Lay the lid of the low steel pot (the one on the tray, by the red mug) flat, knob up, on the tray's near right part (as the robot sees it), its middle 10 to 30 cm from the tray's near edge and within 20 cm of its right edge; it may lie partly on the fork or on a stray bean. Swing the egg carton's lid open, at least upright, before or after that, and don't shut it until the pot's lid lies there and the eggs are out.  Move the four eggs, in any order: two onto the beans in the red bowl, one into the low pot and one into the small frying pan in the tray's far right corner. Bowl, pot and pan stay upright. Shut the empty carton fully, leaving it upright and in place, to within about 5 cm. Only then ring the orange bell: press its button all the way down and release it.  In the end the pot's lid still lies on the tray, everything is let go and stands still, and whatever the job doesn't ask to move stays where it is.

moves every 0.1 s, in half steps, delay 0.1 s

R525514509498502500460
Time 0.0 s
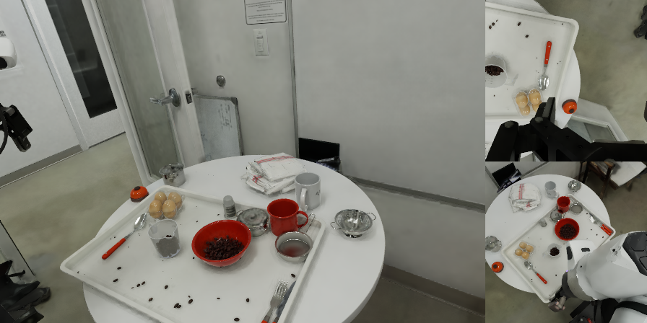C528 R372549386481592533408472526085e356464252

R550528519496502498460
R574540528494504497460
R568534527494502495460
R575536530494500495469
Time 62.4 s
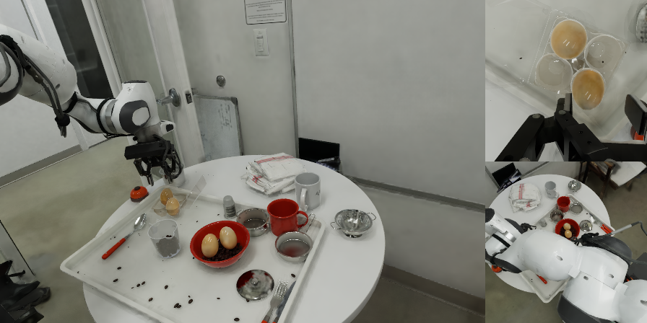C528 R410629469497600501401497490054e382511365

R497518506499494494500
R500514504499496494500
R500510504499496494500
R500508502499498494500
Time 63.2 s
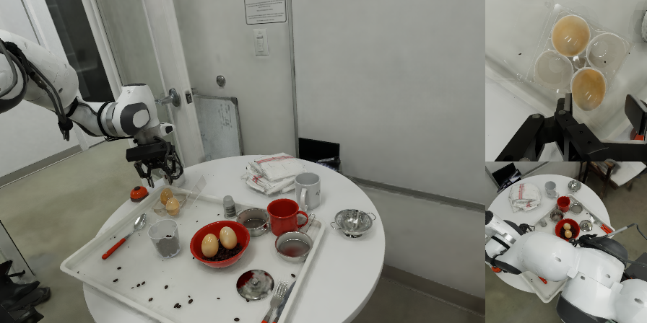C528 R410631470499600500401499486054e382514366

hold
hold
R504496498
R506498497
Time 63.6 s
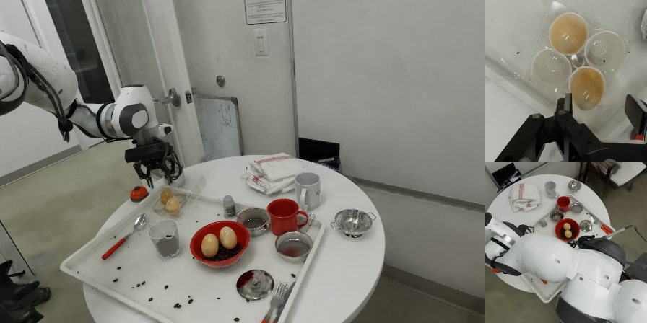C528 R409632470500600500401500486054e381515367

R504498496
hold
hold
hold
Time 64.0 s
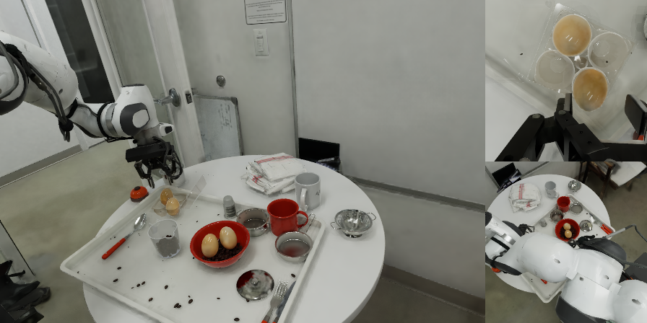C528 R410632470500600499401500487054e381515367

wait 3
R500520500
R500534502
R500546504
R501548508
R503542514
R502536518
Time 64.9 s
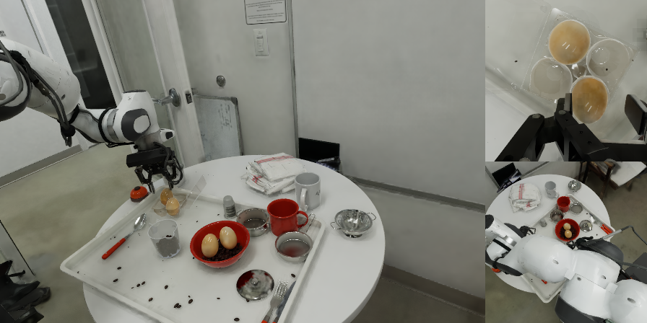C528 R410637469500600497401500486054e381518367

R504528521506500501500
R504526521506500501500
R504524521506500501500
R504526521506500501500
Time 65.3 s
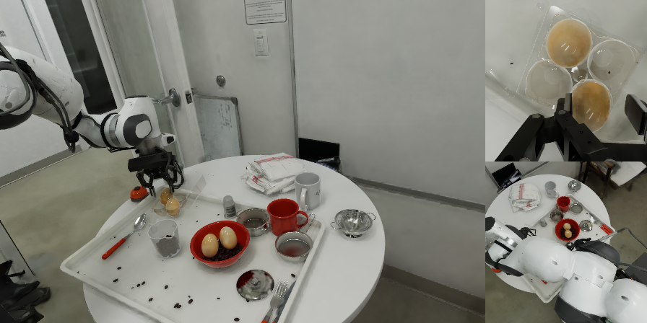C528 R410641469500600497401500486054e381521368

R504522519506500501500
R504516519506500501500
R506510517506500501500
R506506517506500501500
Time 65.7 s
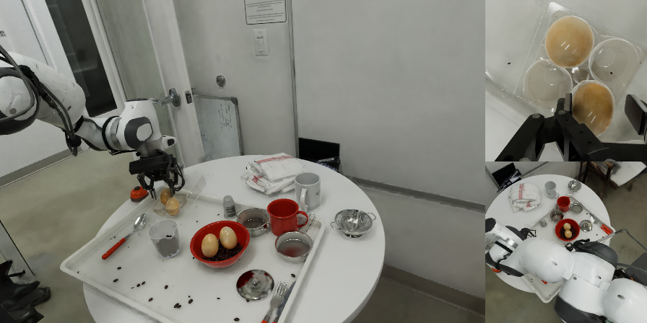C528 R409643469500600497401500486054e381524368

R505506515506500501500
R505506515506500501500
R505506513
R503506508
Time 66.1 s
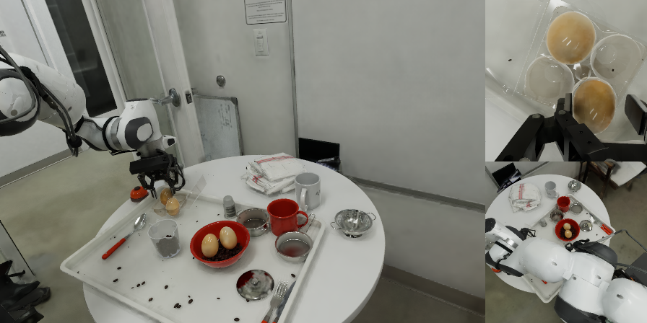C528 R410643471501600498401500486054e381524368

R501504506
R500502504
R496500502
R494498501
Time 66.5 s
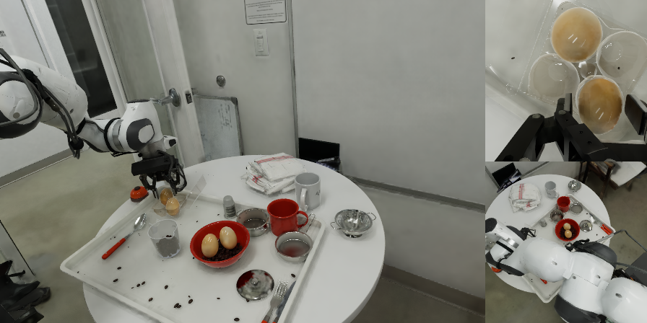C528 R411644471501600499401501486054e382525368

R496498500
hold
hold
hold
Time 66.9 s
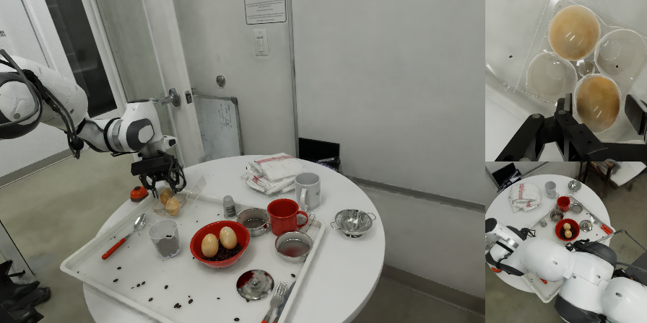C528 R410644472500600500401500486054e382525368

hold
R498496498500500502460
R498494498500500502460
R498494498500500502460
R498496496500500500460
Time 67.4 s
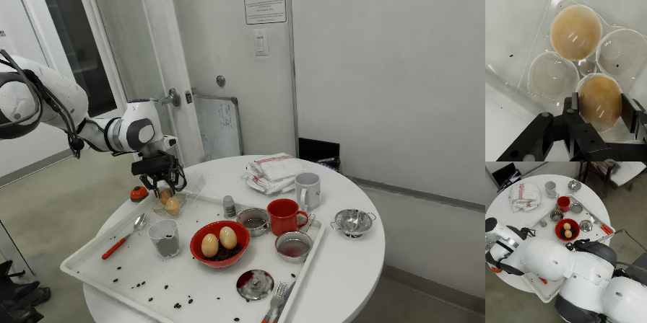C528 R410644472500600500401500486041e382525368

R496450496500500500460
R494402497498500500460
R510364483
R524342462
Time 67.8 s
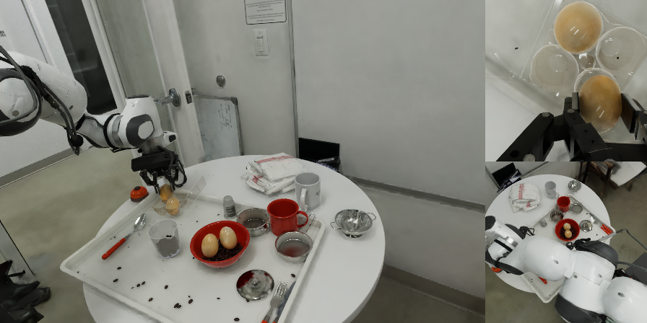C528 R411638474500600502401501486041e382522368

R553354429494500501490
R580376404492500501490
R589414392490500501490
R583444392490500501490
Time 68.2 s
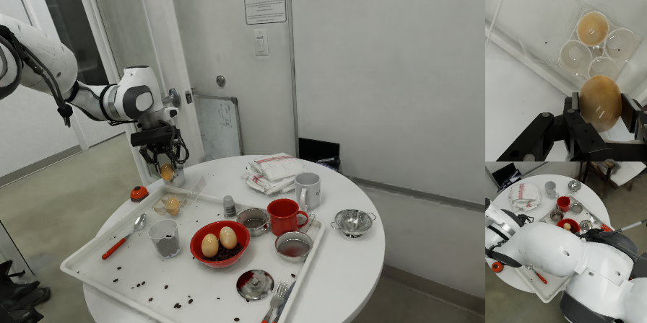C528 R420617471500600504401501486041e385508363

R572462401492500501490
R544476424492500501490
R543478430
R547478432
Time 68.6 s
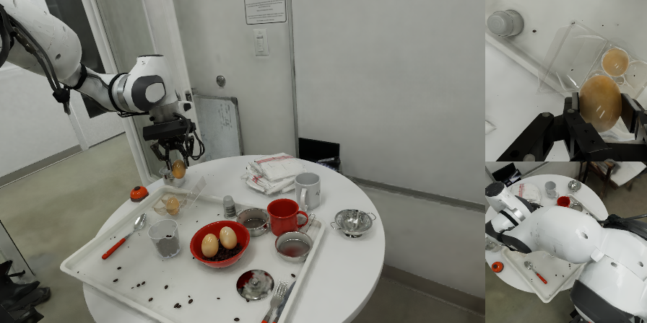C528 R432612460500600502401500486041e389499358

R560476428
R550478439
R557478437
R559482438
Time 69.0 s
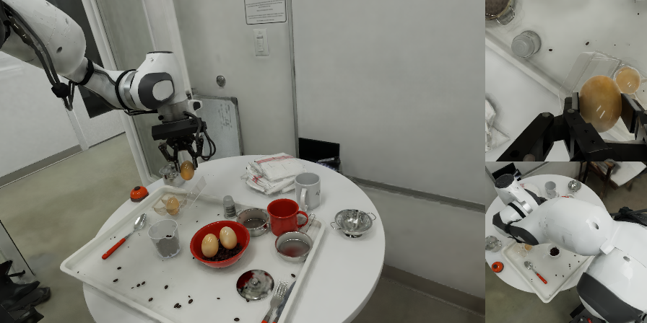C528 R441610453499600500401500486041e392496355

R565482434
R552486445
R554486443
R556488441
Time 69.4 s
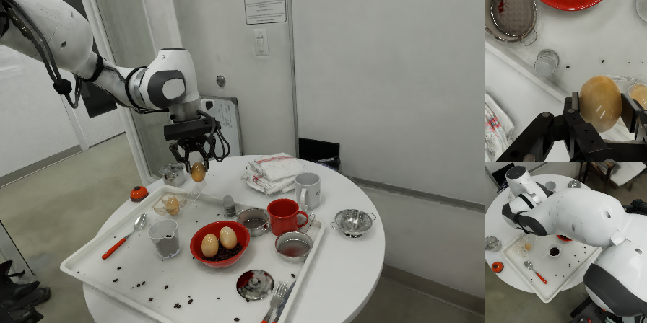C528 R451609445499600500401499486041e396494352

R565490438
R554490447
R556492447
R558494446
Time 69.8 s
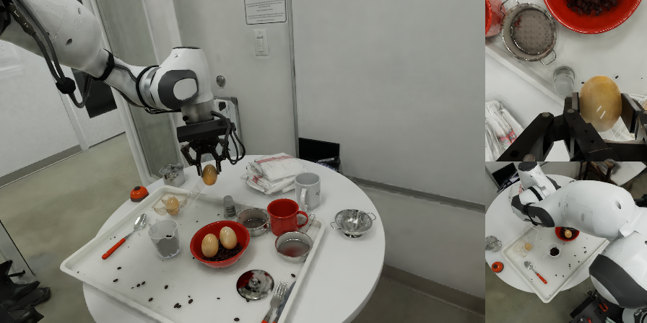C528 R460608438499600499401499486041e399493350

R566496440
R553496451
R557498449
R560502448
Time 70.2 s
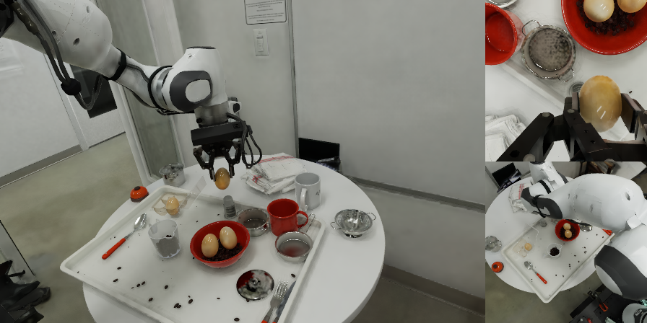C528 R470609431499600499401499486041e403493347

R568506445
R555506453
R559512454
R563516454
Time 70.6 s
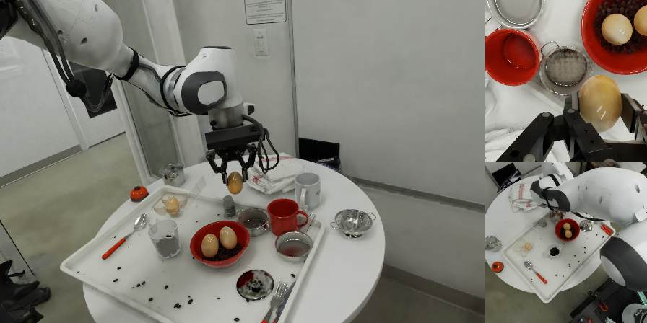C528 R479609424499600500401499486041e407493345

R571522451
R560520462
R566524464
R572528465
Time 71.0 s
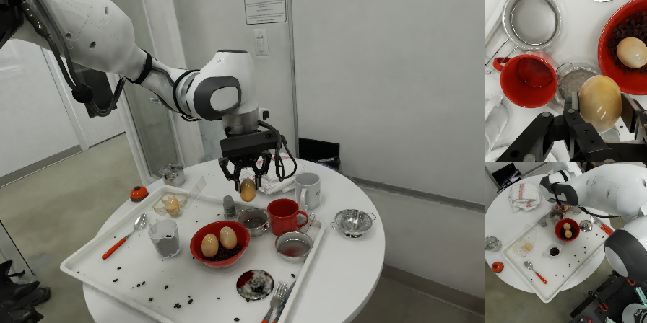C528 R488611416498600499401498486041e410494343

R580532462
R567528471
R567534471
R569542471
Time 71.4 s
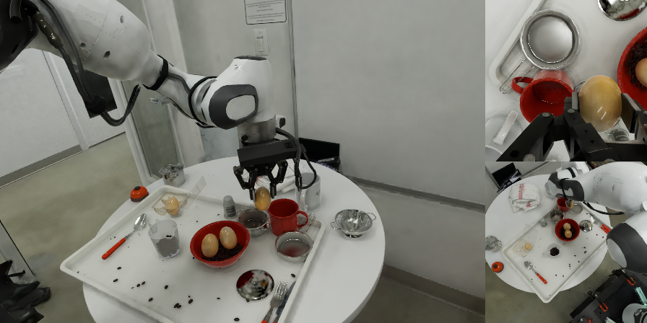C528 R497615409498600500401498486041e415498341

R571546469
R563542474
R552546483
R541544492
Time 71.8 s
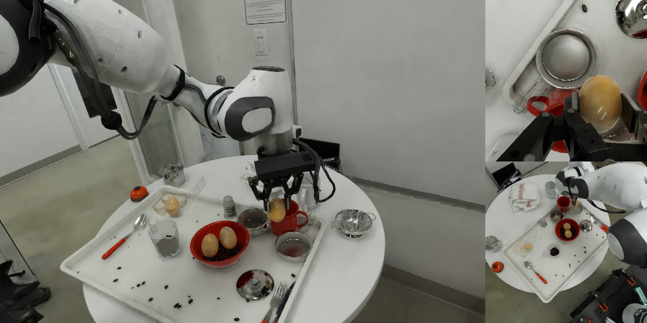C528 R505620403498600499401498486041e419503340

R532544499
R528540501
R526534501
R524528500
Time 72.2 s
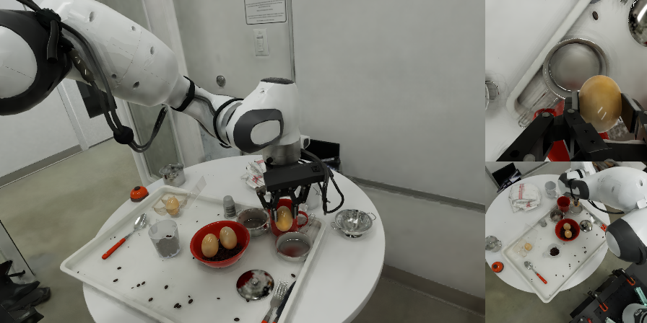C528 R508626402498600499401498486041e422508340

R522524500
R520520502
R520520502
R520520502
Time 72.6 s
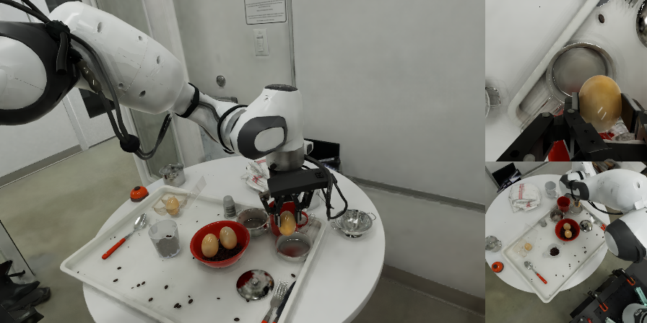C528 R510629401499600499401498486041e423511340

R516516502
R514512503
R512508503
R512506505
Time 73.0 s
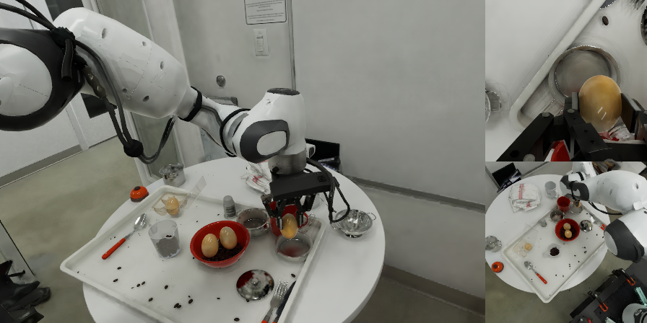C528 R511631400499600499401499486041e424512340

R510504505
R510504505
R508504503
R506504501
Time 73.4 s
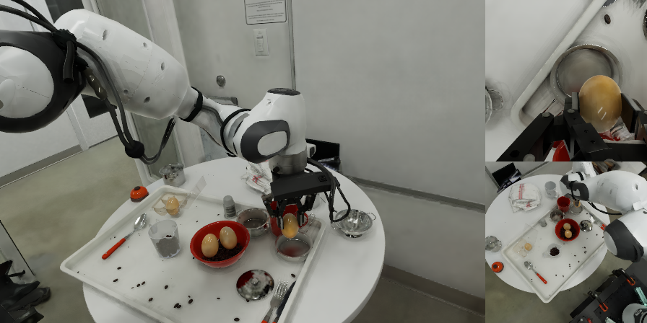C528 R511631401499600500401499486041e424513340

R504502500
hold
hold
hold
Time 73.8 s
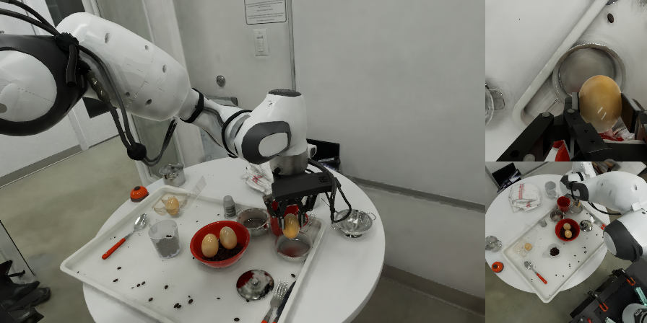C528 R512632401499600500401499486041e424514340

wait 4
R498520500
R498534500
R500544500
R502546502
R504540502
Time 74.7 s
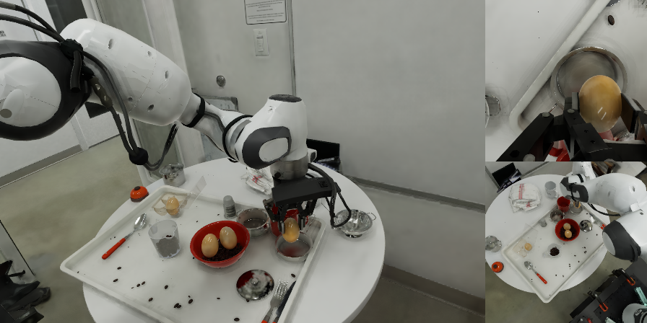C528 R512636400499600499401499486041e425516341

R506532505
R506526505
R506520505
R506520505
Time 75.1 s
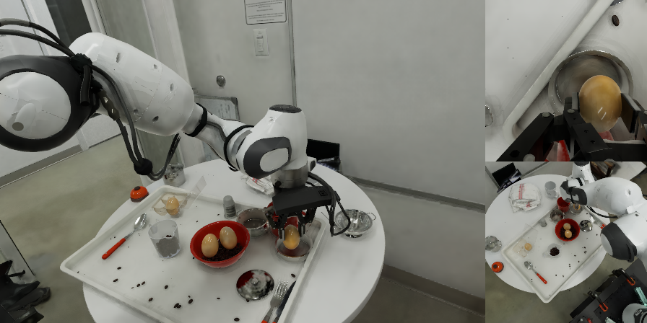C528 R511641400499600499401499486041e425520341

R506520505
R506516503
R506512503
R504506502
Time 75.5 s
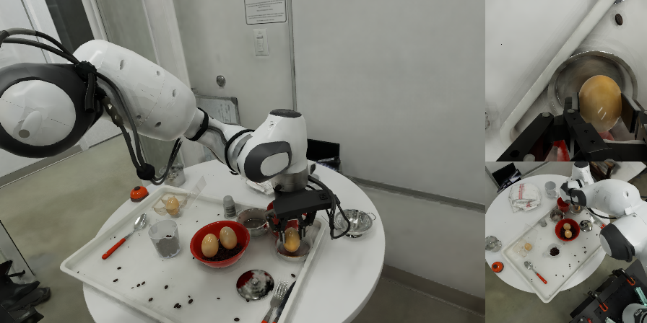C528 R512643401499600499401499486041e426522342

R504502502
R504502500
R504502500
R504502500
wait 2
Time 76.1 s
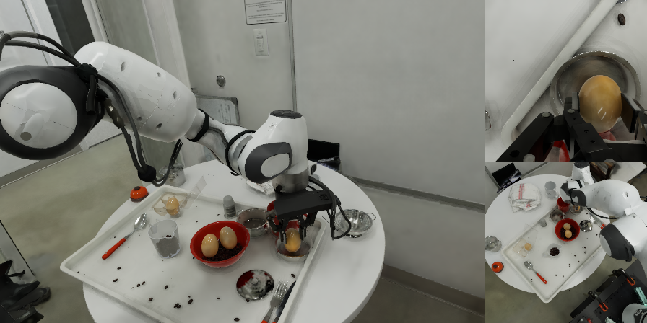C528 R512643401500600499401499486041e426522342

hold
R498502502
R498502502
R498502502
R498502502
R498500502502500500514
R498498502500500500513
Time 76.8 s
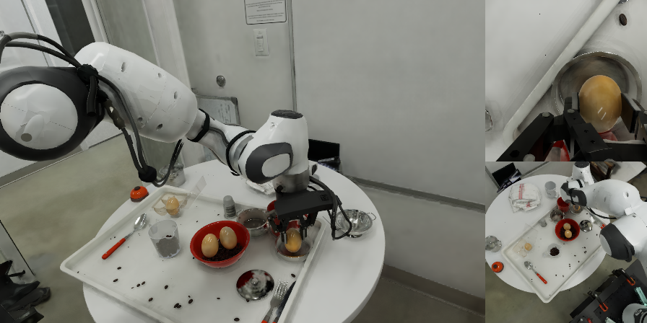C528 R512643401500600499401500486041e426523341

R489456505500498500513
R485410507500496500507
R462400518500492500500
R435402524498488502500
